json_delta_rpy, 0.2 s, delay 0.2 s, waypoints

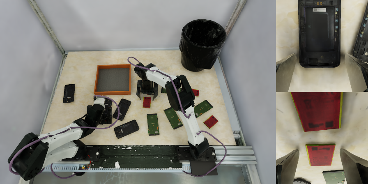R 342 -55 13, 3 -1 -100, -7 -100 1, 73. L 222 211 19, 72 -8 -69, -11 -99 0, 86. Camera -154 -39 966, 49 4 -87, 1 -100 -4

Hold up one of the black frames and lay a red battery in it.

{"right": {"position": {"x": 0.1, "y": -2.2, "z": -2.6}, "rotation": {"roll": -0.5, "pitch": 0.0, "yaw": -0.2}, "grip": 0.42}, "left": {"position": {"x": -0.3, "y": 1.0, "z": 0.4}, "rotation": {"roll": 0.2, "pitch": 0.0, "yaw": 0.1}, "grip": 0.67}}
